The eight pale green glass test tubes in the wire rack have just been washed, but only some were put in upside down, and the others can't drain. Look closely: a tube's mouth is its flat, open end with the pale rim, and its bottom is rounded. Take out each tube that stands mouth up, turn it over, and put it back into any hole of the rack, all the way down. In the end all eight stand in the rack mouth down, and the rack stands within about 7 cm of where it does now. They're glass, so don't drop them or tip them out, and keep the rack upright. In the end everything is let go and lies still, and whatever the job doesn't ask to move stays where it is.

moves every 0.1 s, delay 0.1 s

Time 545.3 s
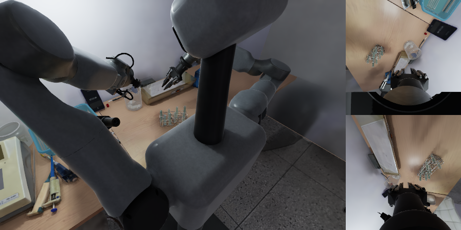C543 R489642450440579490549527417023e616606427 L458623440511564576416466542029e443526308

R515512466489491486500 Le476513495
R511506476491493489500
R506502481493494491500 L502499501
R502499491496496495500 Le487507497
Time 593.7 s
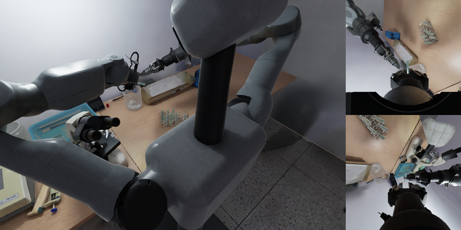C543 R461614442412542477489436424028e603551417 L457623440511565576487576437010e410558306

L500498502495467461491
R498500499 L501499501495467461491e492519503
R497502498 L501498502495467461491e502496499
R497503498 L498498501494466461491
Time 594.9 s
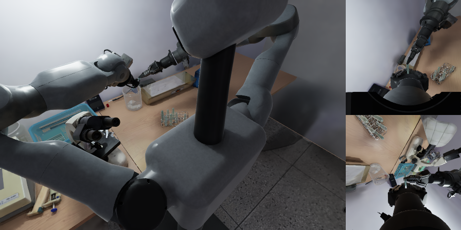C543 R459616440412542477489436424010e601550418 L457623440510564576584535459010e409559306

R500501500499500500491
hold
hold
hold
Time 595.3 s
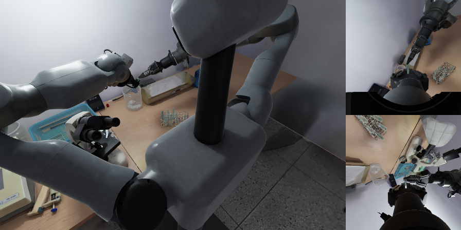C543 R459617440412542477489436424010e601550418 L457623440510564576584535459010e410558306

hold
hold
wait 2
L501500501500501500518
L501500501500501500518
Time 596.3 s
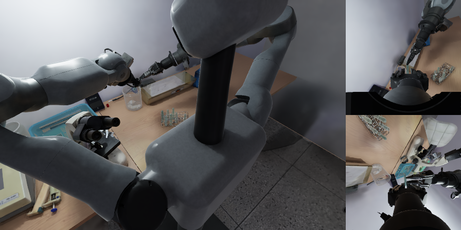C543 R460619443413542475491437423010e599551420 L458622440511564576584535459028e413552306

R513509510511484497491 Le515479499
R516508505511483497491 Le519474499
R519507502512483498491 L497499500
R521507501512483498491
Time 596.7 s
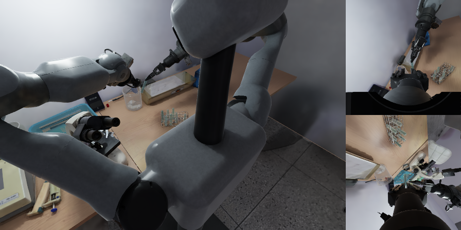C543 R467624445422550462510450414010e594552423 L458623440511564576584535458028e417548306

R523506499511483497491 Le514483500
R524505498512483497491 Le517480500
R525505497512482498491 L498499500503514518500
R526505496511482498491 L499500500505528534500
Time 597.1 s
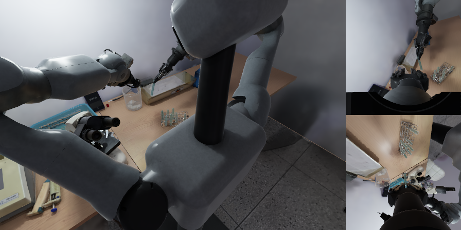C543 R478627444436560452532464412010e590551424 L457623440511564576580540455028e420543306

R526506496511483497491 L502501498505533539500
R526505494512483497491 L501502497505533539500
R527504494512482497491e502495495 L499503496504532539500
R528504493512482497491e503495494 L499504496503532539500
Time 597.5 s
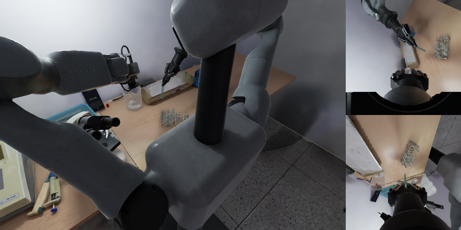C543 R489630442452571448553476418010e588548423 L458622441511562577518575437028e428536307

R527503493511482499491 L498503496503533539500e519486500
R528504491511482498491 L497503495504532539500e514490499
R528506492512482497491 L497505494504532539500
R528506491512482497491 L498506493503532540500
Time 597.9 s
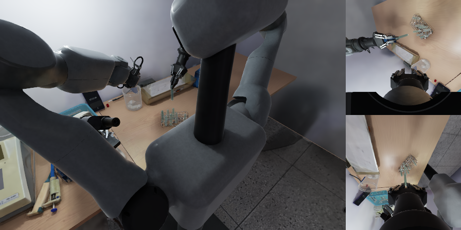C543 R501633439468581450572487432010e590546420 L458621442512562578443569454028e435531308

R528507491511482498491e502483483 L494506493503531540500e513492499
R528508490511482498491e501481481 L492506493503530540500e505496498
R527512492512483496491 L493506494503530539500
R524513492511483497491 L493507493502530540500
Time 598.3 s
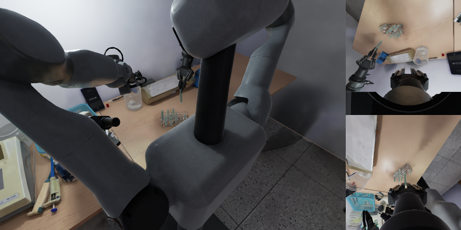C543 R513638436483589458588494452010e592541415 L460621442513562578402521500028e440528308

R516514493506491499491 L489505494503529540500e510494500
R509513495e502496494 L487504495504529540500e504497498
R505508498e499497497 L487503497501514522500
R503502499 L486503497498500507500
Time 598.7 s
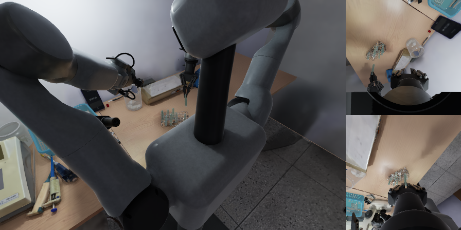C543 R519643434488592463592497461010e594540412 L461622441515563576415469543028e443526309

L486501498498497503500
L486502497499496503500
L486502497499496502500
L487503496498497502500
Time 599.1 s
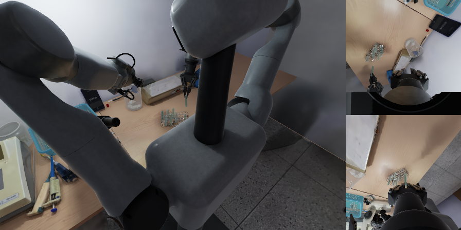C543 R519644434488592463592496461010e594539412 L461622441514563576416466543028e444526309

L491502498498498502500
L495500500
L497499500
L497500500
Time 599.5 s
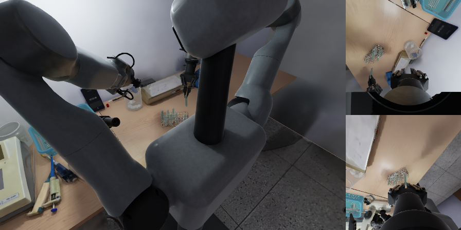C543 R519643434488592463592496462010e593539411 L459623440512565575416466543028e445525309

hold
hold
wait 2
R502507499
R503514498500499499491
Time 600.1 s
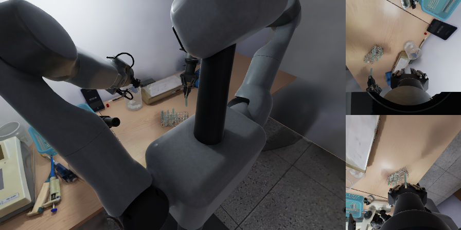C543 R519644434488592464592496462010e593539412 L458623440511565575416465542028e445525309

R503518498
R502519500
R502513500
R502511499
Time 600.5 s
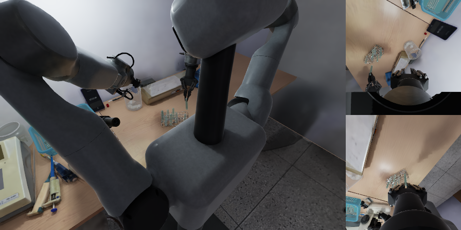C543 R520650434490593464593496462010e592540413 L458623440511565575416465542028e445525309

R501511500
R501508499
R500506499
R500507499e504508506
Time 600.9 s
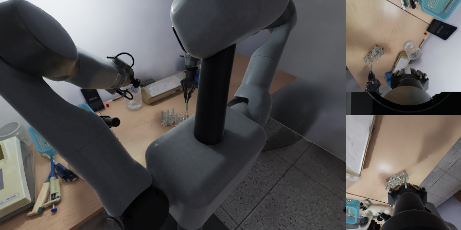C543 R520653435490593464593496462010e592541414 L458623440511565575416465542028e445525309

R500506498e504508506
R498504496
R498504496
R498504495
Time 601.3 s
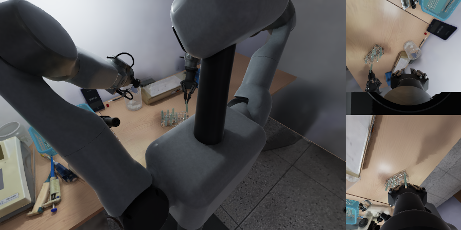C543 R520654434490593464593496462010e593543416 L458623440511565575416465542028e445525309

R499506497498500501491
R500508499496500502491
R501507499497501501491
R502507499
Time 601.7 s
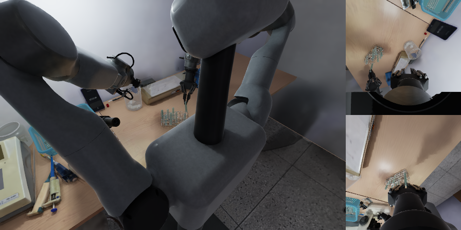C543 R519655434488592462593497463010e593544416 L458623440511565575416465542028e445525309

R502504498
hold
hold
hold
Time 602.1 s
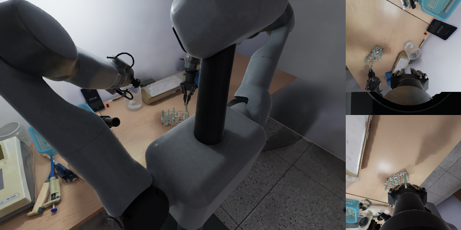C543 R520656434488591461593496462010e593545417 L458623440511565575416465542028e445525309

R501504501498500502491
R502508502496500503491
R502510503496501503491
R502511502496501502491
R502511501497500502491e510519511
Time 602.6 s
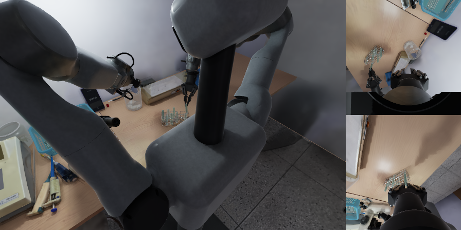C543 R520659434485589457593498462010e595548420 L458623440511565575416465542028e445525309

R501511501497500502491e511520510
R501511501497500502491
R502510502
R503513502
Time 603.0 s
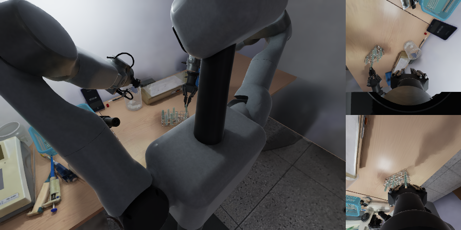C543 R520661434483587454593499464010e598553422 L458623440511565575416465542028e445525309

R503515502
R503518502499501500491e504513507
R503520502e505515508
R503519502
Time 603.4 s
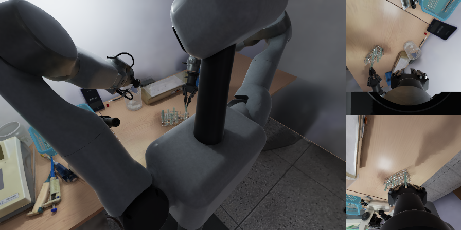C543 R520661434482587453593500464010e599555423 L458623440511565575416465542028e445525309

R503519502
R504519502
R504519503
R504519503
R504518503
R504518503
R504518503
R504518503
R504518503
R504518503
R504518503
R504518503
R504512503
R504505503
R504497502
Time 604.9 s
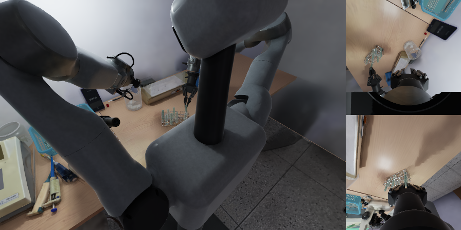C543 R520661434481586453593501464010e600556423 L458623440511565575416465542028e445525309

R504489502
R503482502
R499479503
R499479503502500499491
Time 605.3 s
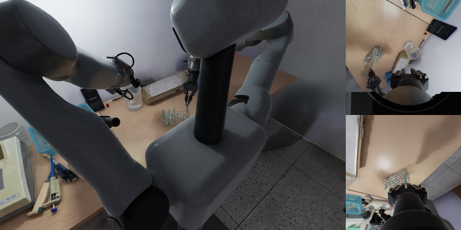C543 R521657434482586453593499463010e600555422 L458623440511565575416465542028e445525309

R499478502503500499491e495482489
R497477500506500497491e490474484
R498479499508500494491
R497480497507499494491
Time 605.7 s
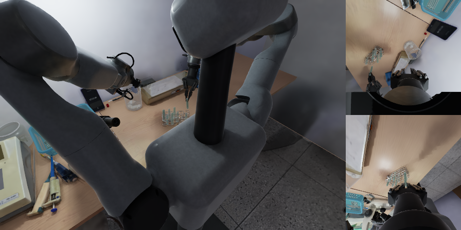C543 R521649434485589457592497462010e599549418 L458623440511565575416465542028e445525309

R496482496506499496491
R497489497504499498491e490482488
R498495499e492488492
hold
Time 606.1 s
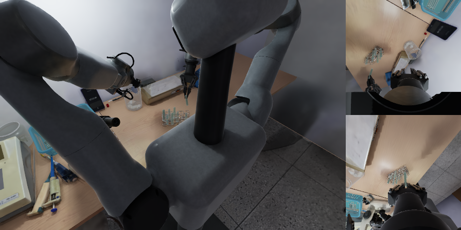C543 R519644433489592463593496462010e596542413 L458623440511565575416465542028e445525309

hold
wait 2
R502503502497503502491
R503508504495505503491
R504510505493507504491
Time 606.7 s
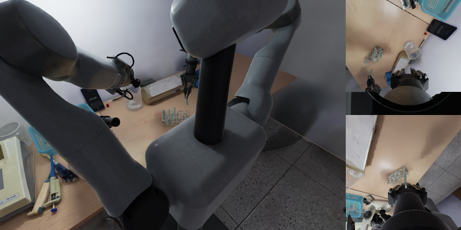C543 R520644434488591461592496460010e596542413 L458623440511565575416465542028e445525309

R503509503492507505491
R503510502492507505491
R502512501492507505491
R502514501495505503491
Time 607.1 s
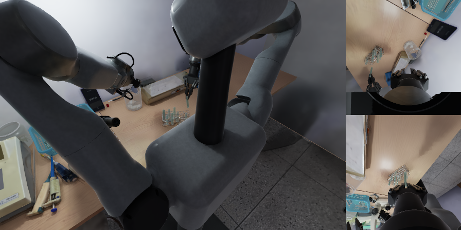C543 R521648435478586454588497452010e600547416 L458623440511565575416465542028e445525309

R502515502498502501491
R501509500
R501503499e504506503
R500501500e504505502
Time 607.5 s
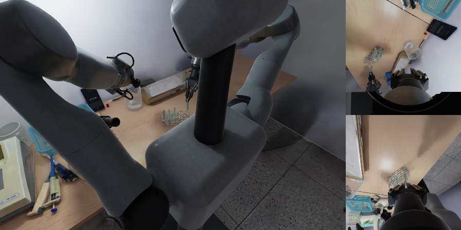C543 R521652435475584452586497450010e601551418 L458623440511565575416465542028e445525309

hold
hold
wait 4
R501503501
R502506501499501501491
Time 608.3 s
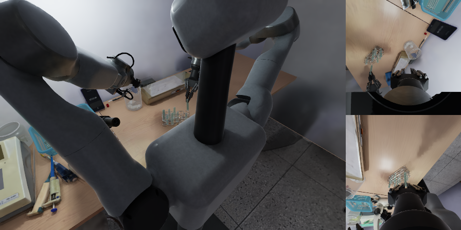C543 R521652435475584452586497450010e602552418 L458623440511565575416465542028e445525309

R501507500
R500507500
R499505499
R498504497
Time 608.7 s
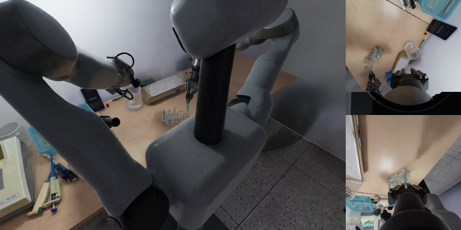C543 R521655436474584452586498449010e603553419 L458623440511565575416465542028e445525309

R498503496e502505502
R498503496e503505503
R498504497498499501491
R499505499497499502491
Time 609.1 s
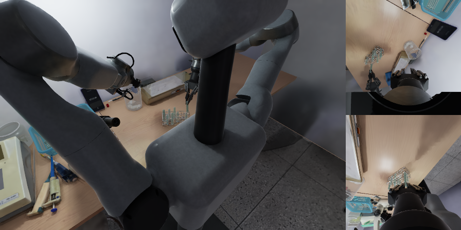C543 R521656435474583451586498449010e603555420 L458623440511565575416465542028e445525309

R500503500
hold
hold
hold
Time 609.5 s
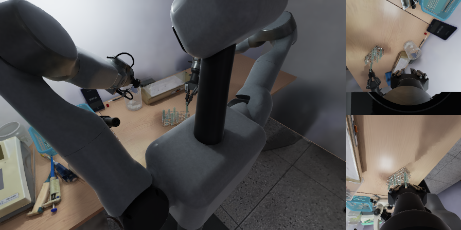C543 R521657435473582450586497449010e603557421 L458623440511565575416465542028e445525309

R500503500499500501491
R501507501498500502491
R501510502497500503491
R501511502497500503491
R501512501497501502491e506517507
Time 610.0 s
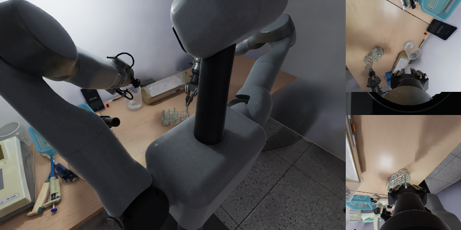C543 R521660435471580447587499450010e604559423 L458623440511565575416465542028e445525309

R501511501e506517506
R500509500498500502491
R500505500
R501505501
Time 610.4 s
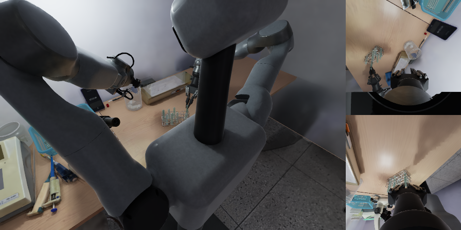C543 R521663435469577445586499450010e606564425 L458623440511565575416465542028e445525309

R500506501
R500508501499500500491
R500507500e502509503
R500504500e504508502
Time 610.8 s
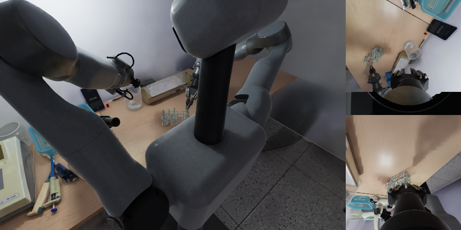C543 R522666436469577444587499450010e605566426 L458623440511565575416465542028e445525309

hold
hold
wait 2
R500500500500500500514
R500500500500500500513
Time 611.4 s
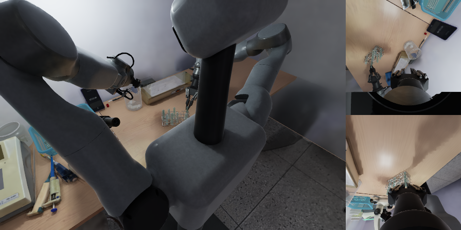C543 R521666436468577444587499450011e606567426 L458623440511565575416465542028e445525309

R500491500500500500511
R500481500
R498473496502499500500
R497471491504498499500
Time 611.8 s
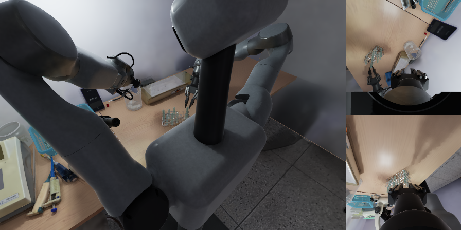C543 R522662435469577444587499450022e607566425 L458623440511565575416465542028e445525309

R495481480508495497500
R493493473511493496500
R495502475509493496500e491473488
R498507483507495496500e488478492
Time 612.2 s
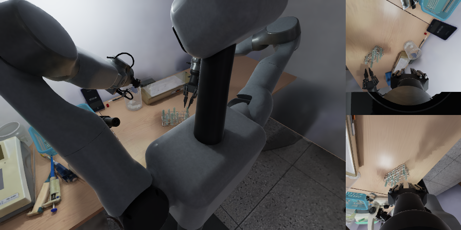C543 R519656427475583451589500455022e608560420 L458623440511565575416465542028e445525309

R501506493504497497500
R500501497
hold
hold
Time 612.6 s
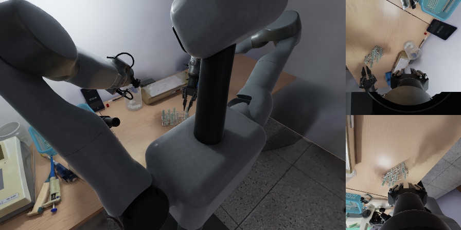C543 R519658424479586454591500458022e606555419 L458623440511565575416465542028e445525309

R500509500
R500517500
R501519498500500500500
R501519498
R501515497
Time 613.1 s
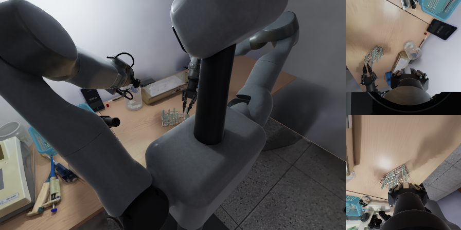C543 R519664425479587455591501459022e605556420 L458623440511565575416465542028e445525309

R501512497
R500507498499500500478
R500503498500500500478
R500501499500500500487e504506502
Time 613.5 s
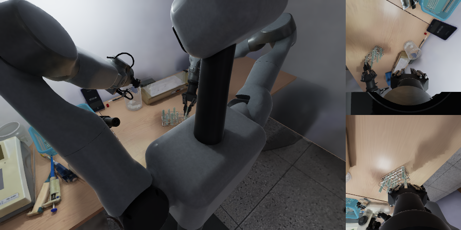C543 R519668425479587455591500459011e604558422 L458623440511565575416465542028e445525309

R500500500500500500491e504507502
R499500499499500500491
R499500500500500500491
hold
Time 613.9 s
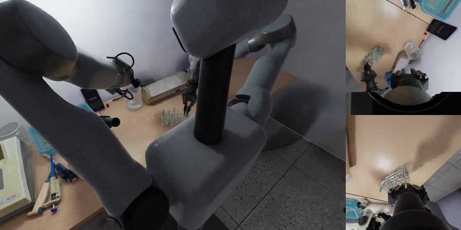C543 R519668424479587455591500459010e605559422 L458623440511565575416465542028e445525309

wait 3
R500495500
R500491500
R499485500 Le479510495
R500482500 Le473513493
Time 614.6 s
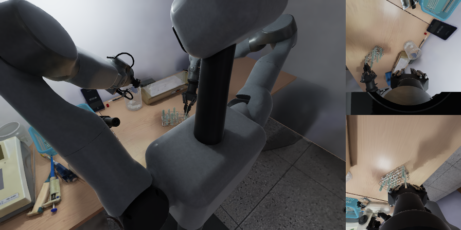C543 R519666424480587455591500459010e605558421 L458623440511565575416465542028e445525309

R500481501 L502499500
R499481501
R499481502 Le481511495
R499480502 Le476514495
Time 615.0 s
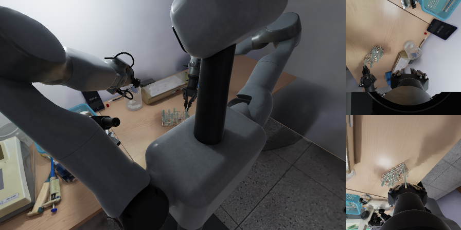C543 R519658424480587455591500459010e606556419 L458622440511565575416465542028e440528308

R493475505500502500491
R487471507499502501491e487481494
R482475511496508501491e483482498
R480481513492513500491 Le482512496
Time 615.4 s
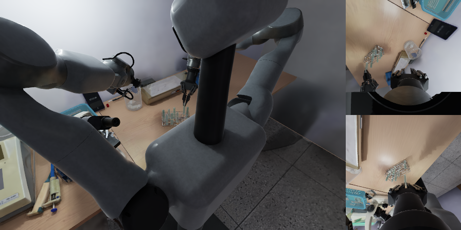C543 R515648425477585453589500455010e605552417 L458622440511565575416465542028e435530307

R479485513490515500491 Le482512496
R477486513490516500491
R477488513491515500491
R477489513491515501491e487498505
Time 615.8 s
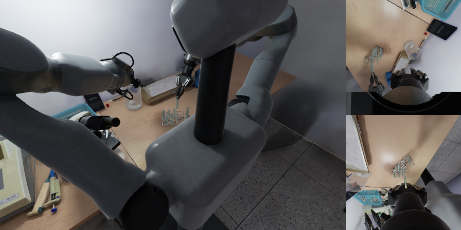C543 R506641430466578448577492437010e600551419 L458623440511565575416466542028e431533306

R476489512490515501491e489498505 Le489508498
R477491513490515500491 Le488509498
R476491513491515501491
R475491512491516501491
